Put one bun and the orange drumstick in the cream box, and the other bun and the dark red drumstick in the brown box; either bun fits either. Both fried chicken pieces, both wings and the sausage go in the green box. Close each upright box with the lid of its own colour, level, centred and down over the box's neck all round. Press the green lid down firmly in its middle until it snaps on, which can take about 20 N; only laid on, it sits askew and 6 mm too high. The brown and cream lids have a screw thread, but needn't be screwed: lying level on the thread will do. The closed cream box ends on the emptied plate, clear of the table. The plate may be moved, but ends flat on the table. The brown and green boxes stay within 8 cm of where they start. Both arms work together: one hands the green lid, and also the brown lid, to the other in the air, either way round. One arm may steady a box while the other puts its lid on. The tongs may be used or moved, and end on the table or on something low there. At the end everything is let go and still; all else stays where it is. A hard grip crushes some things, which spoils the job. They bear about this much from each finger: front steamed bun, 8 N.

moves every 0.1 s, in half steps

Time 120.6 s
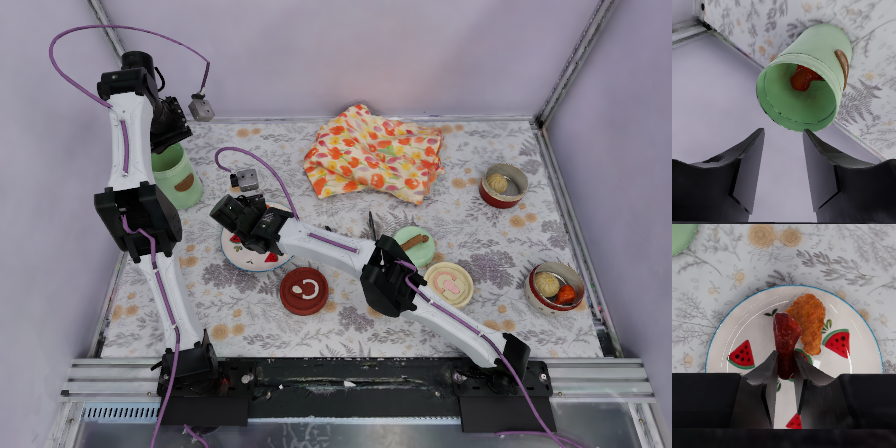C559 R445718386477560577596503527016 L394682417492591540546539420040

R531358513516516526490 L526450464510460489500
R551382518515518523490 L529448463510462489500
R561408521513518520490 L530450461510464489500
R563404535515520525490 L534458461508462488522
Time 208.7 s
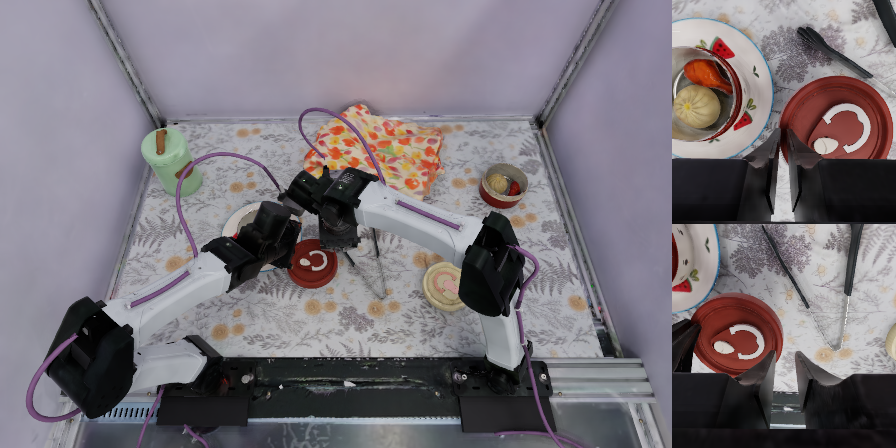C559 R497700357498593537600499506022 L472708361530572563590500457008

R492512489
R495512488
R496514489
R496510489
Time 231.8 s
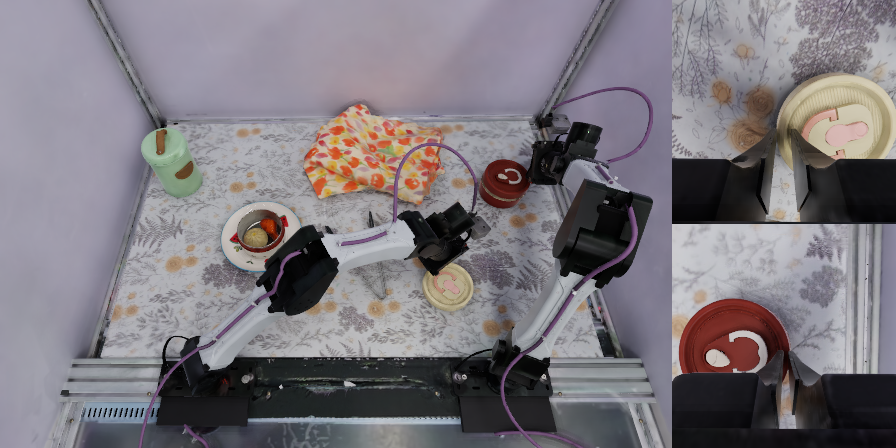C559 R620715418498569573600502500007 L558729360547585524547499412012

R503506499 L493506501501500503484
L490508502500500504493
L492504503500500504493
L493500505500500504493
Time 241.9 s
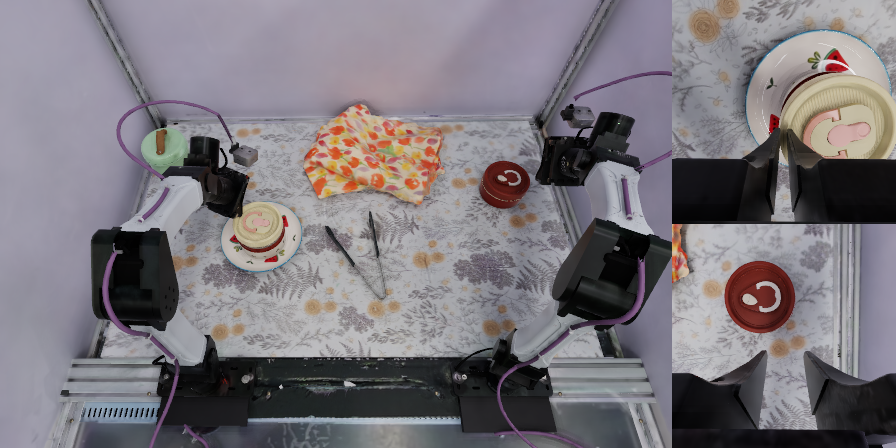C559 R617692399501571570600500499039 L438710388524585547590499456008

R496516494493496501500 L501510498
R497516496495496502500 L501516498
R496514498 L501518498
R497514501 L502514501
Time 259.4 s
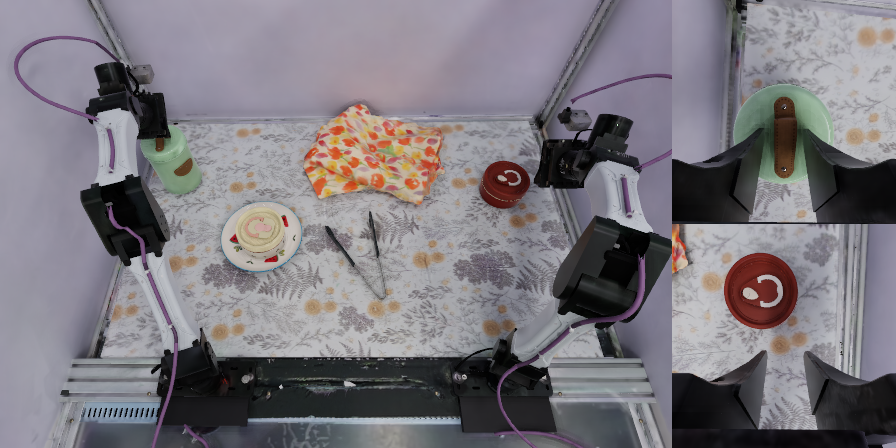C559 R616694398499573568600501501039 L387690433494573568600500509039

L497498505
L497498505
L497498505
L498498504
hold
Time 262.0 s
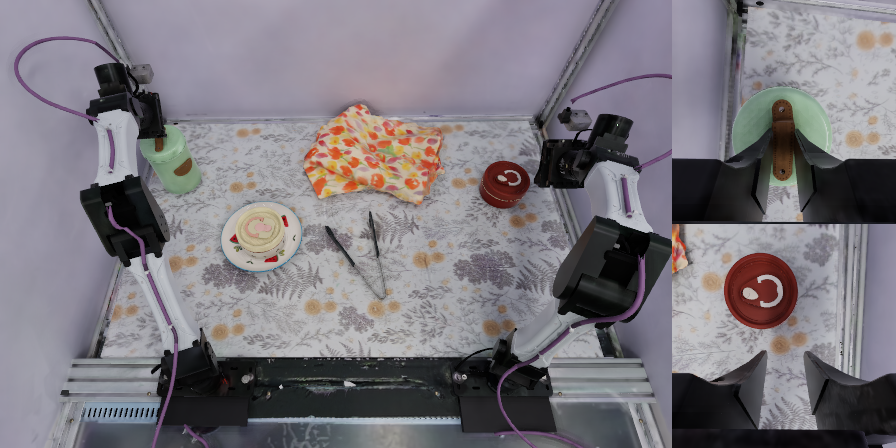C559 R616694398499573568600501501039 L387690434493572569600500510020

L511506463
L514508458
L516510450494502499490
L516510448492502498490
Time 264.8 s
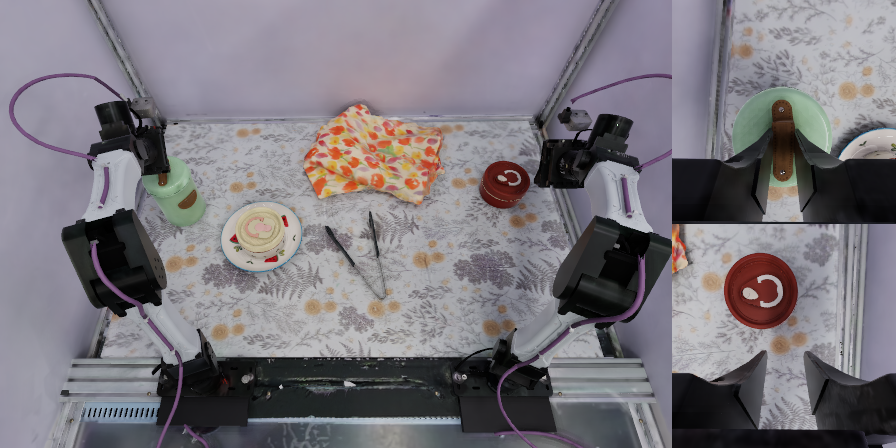C559 R616694398499573568600501501039 L395690408492571570599500511020

L508506479496504500490
L508506479496504500490
L508506479496504500490
L507506481496504500490
L506506487496504498490
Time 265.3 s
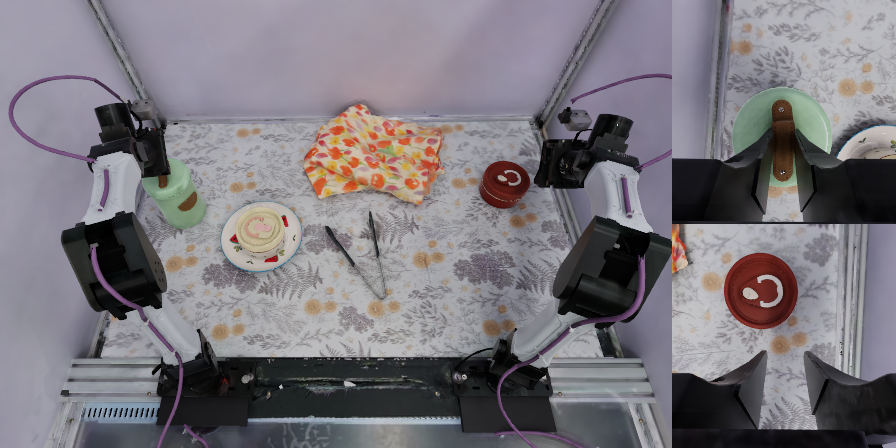C559 R616694398499573568600501501039 L395690406492572569599500511020

L504506491
L505506494
L504506495
L504506495
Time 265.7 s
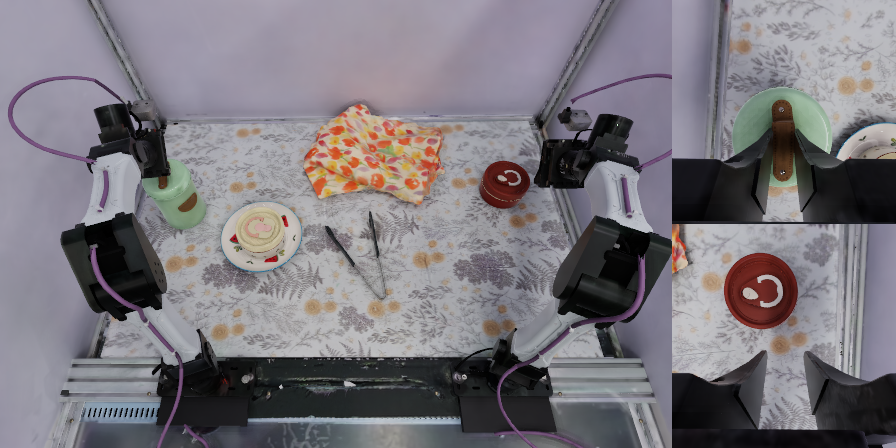C559 R616694398499573568600501501039 L395690406493572569599500510020

L504506497
L504506497
L504506497
L504506497
L504504497
L502504496
L502504496
L502504496
L501504498
L501504498
L501504498
L501504498
L501504498
L501504498
L501504498
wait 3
L500500500500500500521
L500498500500500500521
L500498500498500499519
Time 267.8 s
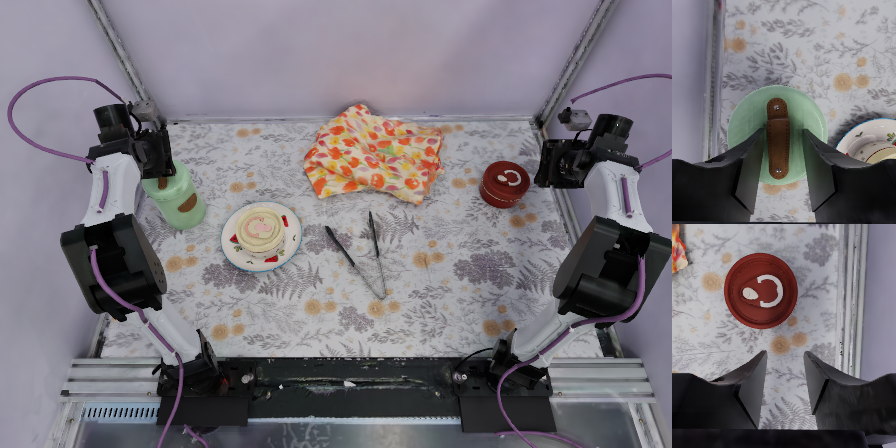C559 R616694398499573568600501501039 L396690405496572569600498508038

L496496503
L490488502
L489478504
L489468504496496505500
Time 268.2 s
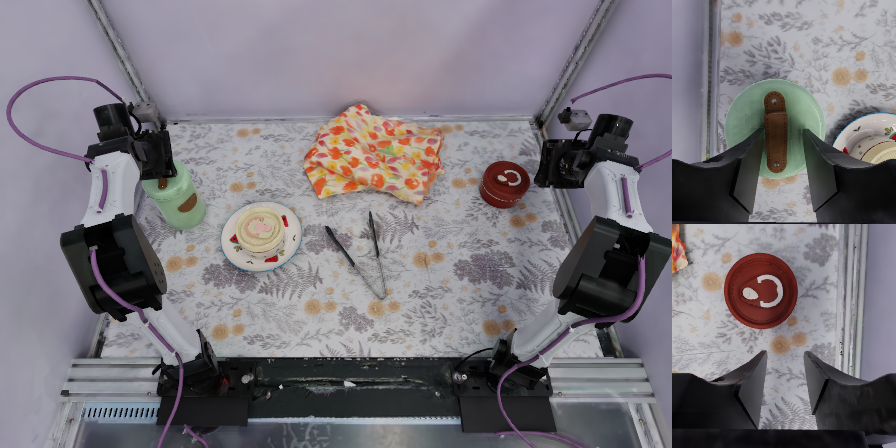C559 R616694398499573568600501500039 L397690403497575566600497508039

L487456509496496505500
L482448518490496506500
L478446527486496506500
L479458525476496508500
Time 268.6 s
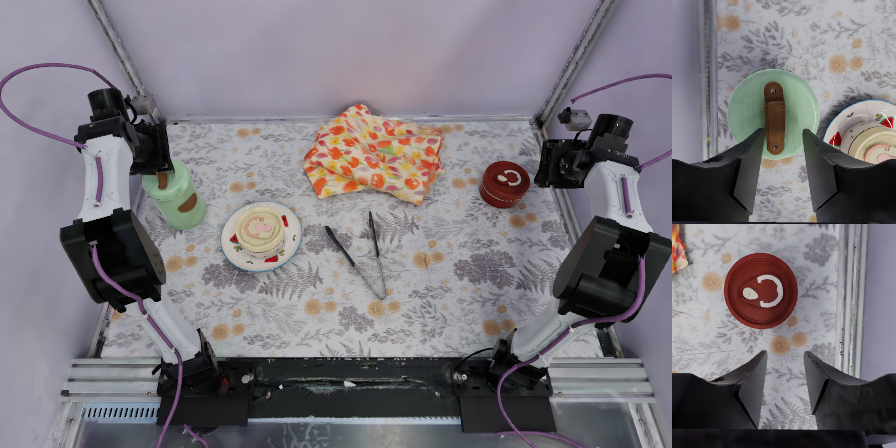C559 R616694398499573568600501500039 L397686402499581559599495509039

L482474518466498506500
L487498509459498507500
L488512505460500505500
L493516501470500507500
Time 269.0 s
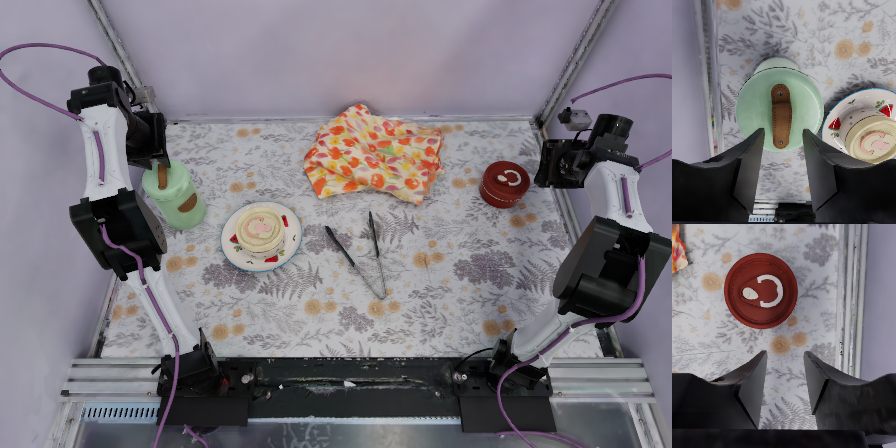C559 R616694398499573568600501500039 L396685404500592539599495511039

L494514499480500508500
L491508505487500509500
L487502518493502510500
L485500531499502511500
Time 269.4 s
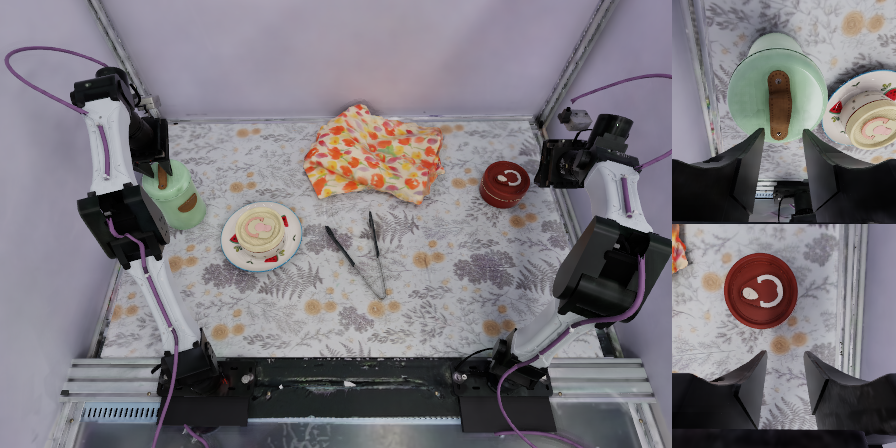C559 R616694398499573568600501500039 L396688400502596527599495512039

L486506529501502512500
L488506525501502512500
L487498531507502512500
L484494537512502512500
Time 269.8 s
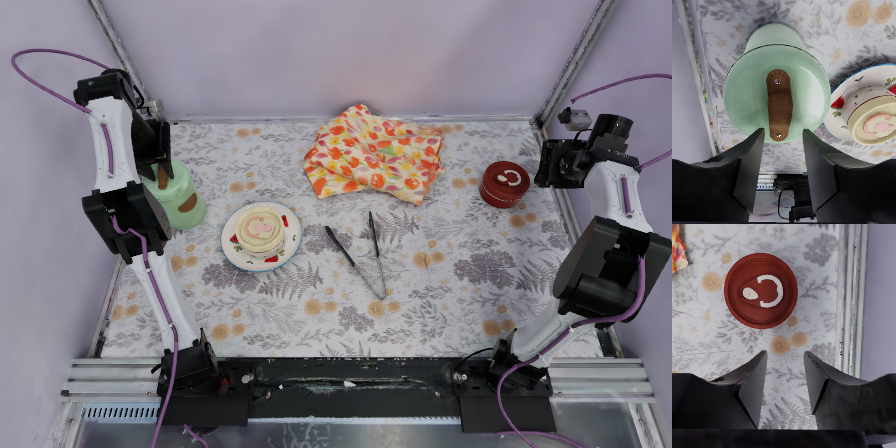C559 R616694398499573568600501500039 L397689399503598521599495512039

L485494535514502513500
L484492537514502513500
L484492537514502513500
L484492537514502513500
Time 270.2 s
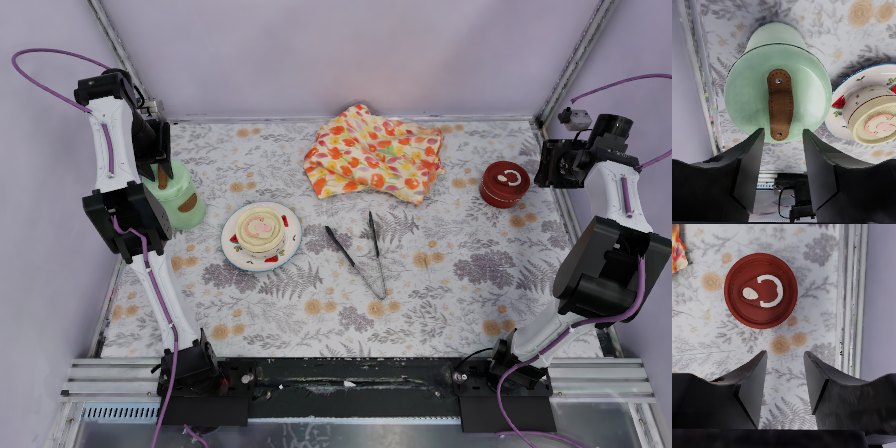C559 R616694398499573568600501500039 L396689399501598521599496512039

L485494535514502511500
L487496531514502509500
L490498526511502505500
L492498516507500504500
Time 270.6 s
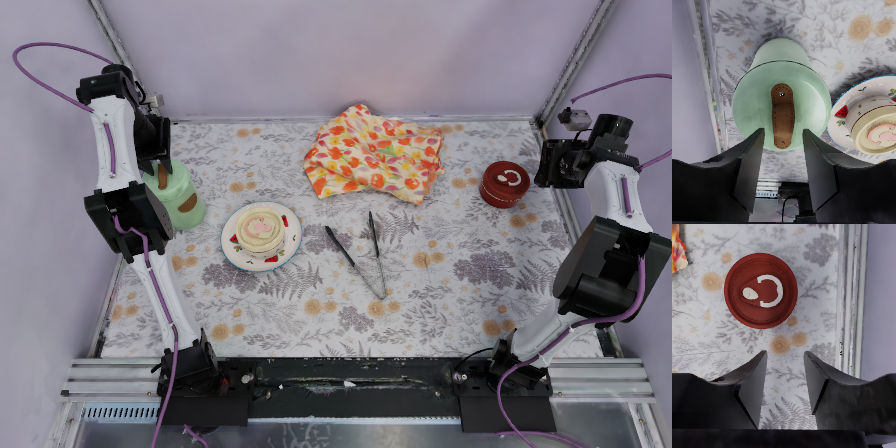C559 R616694398499573568600501500039 L396689403498597526599499511039

L496500509
L498500504
hold
hold
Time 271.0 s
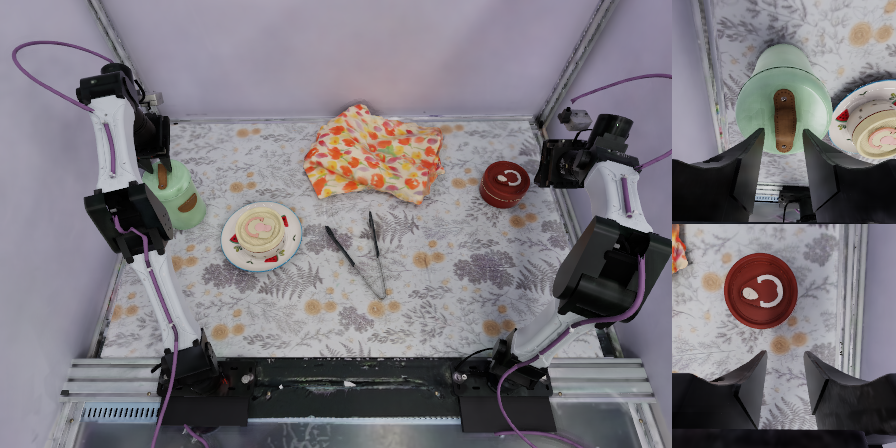C559 R616694398499573568600501500039 L395689404497596528599500510039

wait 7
L501504498
L501506498
L501512498
L501518498496500498500
L500518500
L500512504
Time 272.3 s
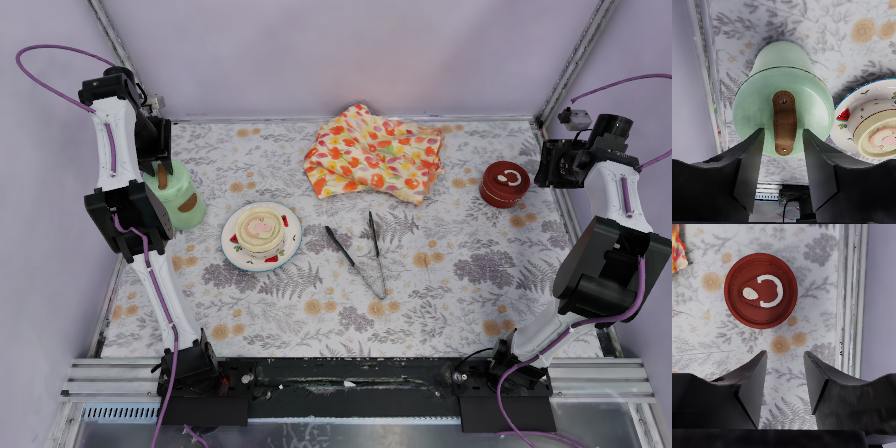C559 R616694398499573568600501500039 L395691404498597526599499511039

L501516503498500499500
L500518500
L500518500496500500500
L501526498
L502536496492500498500
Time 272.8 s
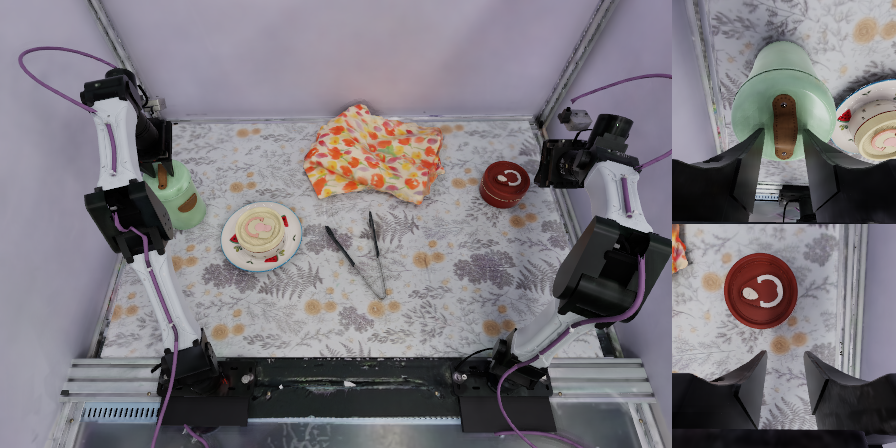C559 R616694398499573568600501500039 L395692404498597525599500510039

L501544494488500497500
L503552490485500495500
L502562487483500494500
L503570486478500494500
L503578484477500493500
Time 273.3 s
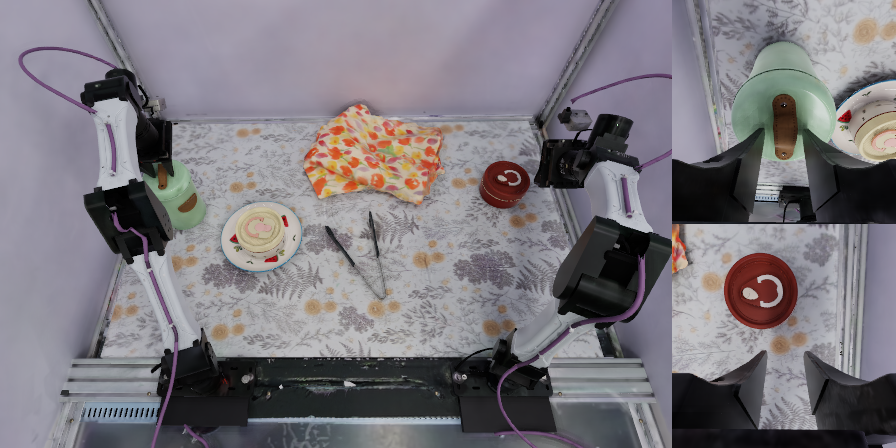C559 R616694398499573568600501500039 L395692404498597525599500510039

L507584481473500491500
L506590478473500491500
L507594477471500490500
L506594478471500490500
L507598477469500491500
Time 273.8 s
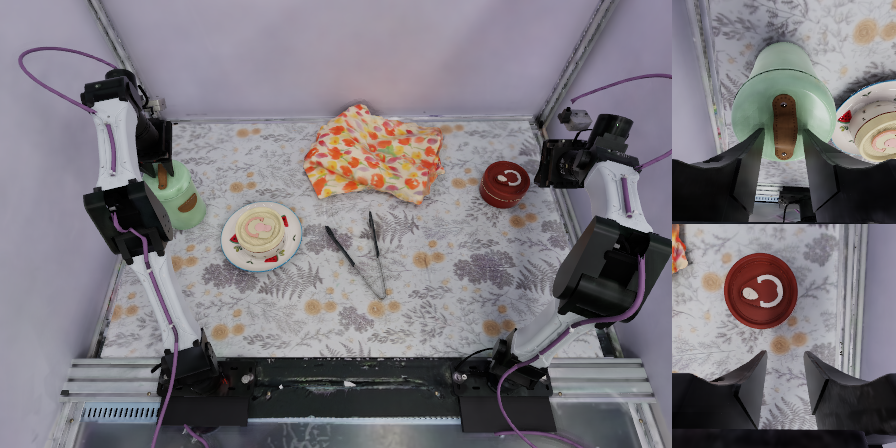C559 R616694398499573568600501500039 L395692403497597526599500510039

L508604475467500490500
L508606475465500490500
L506606474465500490500
L507608472465500490500
L508610470463500489500
L509608473465500490500
L509608473465500490500
L509608473465500490500
L507608472465500490500
L507608472465500490500
L509608473465500490500
L509608473465500490500
L509608473465500490500
L509608473466500488500
L509608473466500488500
L507608472465500490500
L507608472465500490500
L509608473465500490500
L507608472465500490500
L506612474465500490500
L506612474465500490500
L509612473465500490500
L509612473465500490500
L508626475465500490500
L508628475465500490500
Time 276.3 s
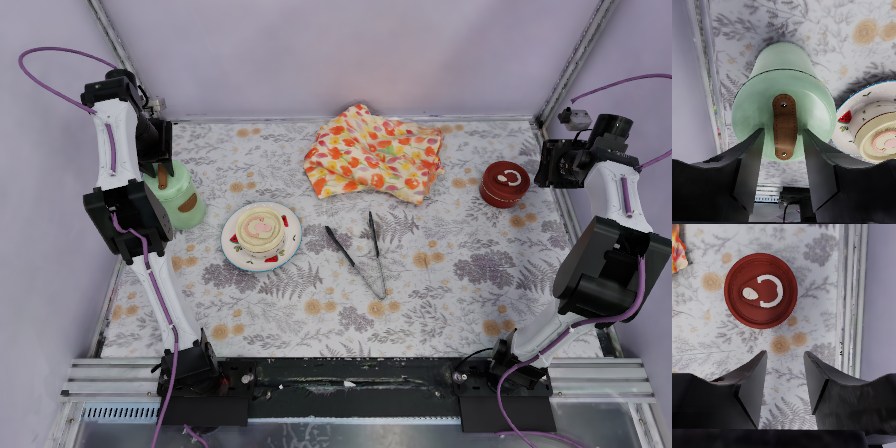C559 R616694398499573568600501500039 L395692403497596526599500510039

L507632477465500490500
L507634477463500489500
L507636477463500489500
L509638478461500488500
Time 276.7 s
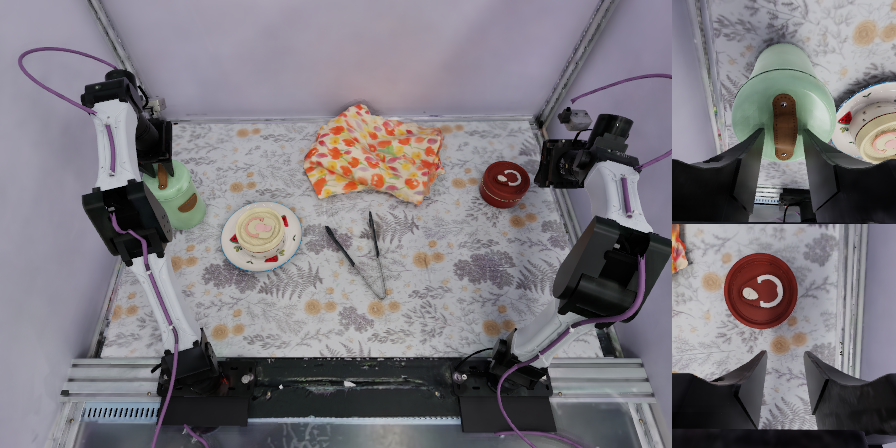C559 R616694398499573568600501500039 L395692404497596527599500510039

L507640477461500488500
L509640478461500488500
L509638478463500489500
L507640477463500489500
L507644477463500489500
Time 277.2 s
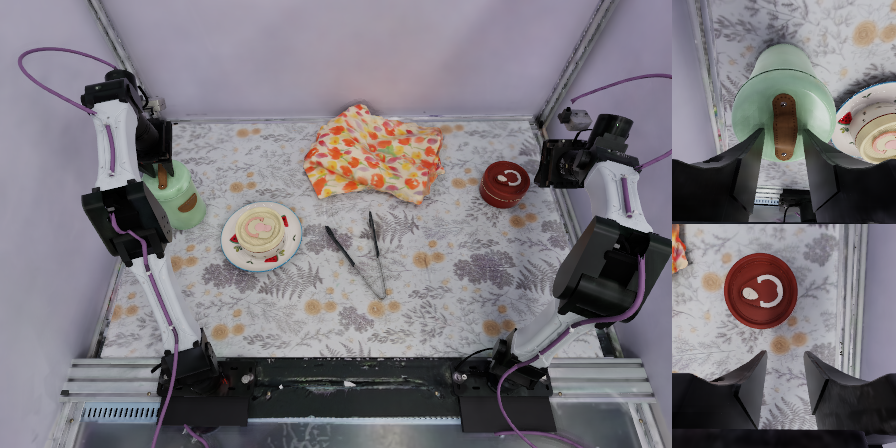C559 R616694398499573568600501500039 L395692404497596528599500510039

L507644477461500488500
L509642478463500489500
L509642478463500489500
L509644478463500489500
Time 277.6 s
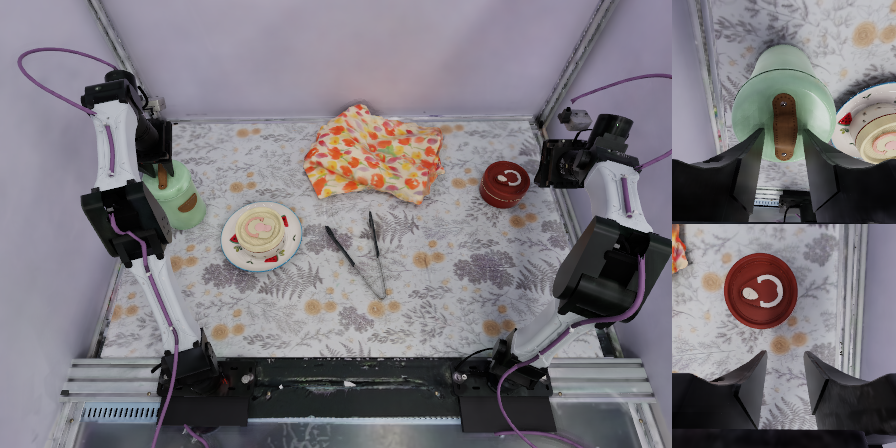C559 R616694398499573568600501500039 L395692404497596528599500510039

L509646478461500488500
L509646478461500488500
L509648478461500488500
L509648478461500488500
L509650478461500488500
L506652478461500488500
L508652479461500488500
L508652479461500488500
L500500500500500500500
hold
L500516500
L500520500
L500516500
L500512500
L499500497501500498500
